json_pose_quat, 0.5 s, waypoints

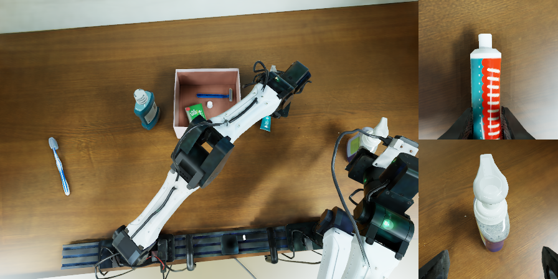R 166 -357 167, 66 -42 -62, -54 -84 0, 69. L 388 -159 21, 32 -9 -94, -29 -96 -1, 20. Camera -3 45 865, 33 -1 -94, -8 -100 -1
{"right": {"position": [0.166, -0.357, 0.167], "rotation": [0.122, 0.865, -0.254, 0.416], "gripper": 0.069}, "left": {"position": [0.388, -0.159, 0.021], "rotation": [0.021, 0.975, -0.146, 0.166], "gripper": 0.020}}

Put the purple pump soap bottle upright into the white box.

{"right": {"position": [0.167, -0.358, 0.162], "rotation": [0.122, 0.866, -0.258, 0.410], "gripper": 0.070}, "left": {"position": [0.387, -0.159, 0.014], "rotation": [0.021, 0.976, -0.146, 0.163], "gripper": 0.040}}
